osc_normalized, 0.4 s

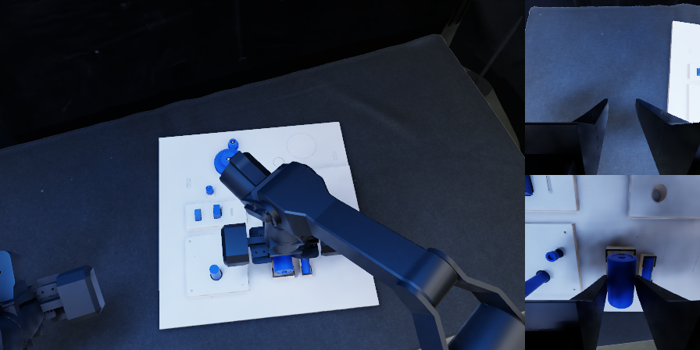R 338 -82 56, 0 0 -100, -19 -98 0, 29. L 362 267 157, 56 0 -83, 0 -100 0, 32. Camera 150 11 771, 42 -14 -90, -30 -95 0

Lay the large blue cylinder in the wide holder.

[0.003, -0.001, -0.033, 0.000, 0.000, 0.000, 0.49, 0.000, 0.000, 0.000, 0.000, 0.000, 0.000, 0.26]
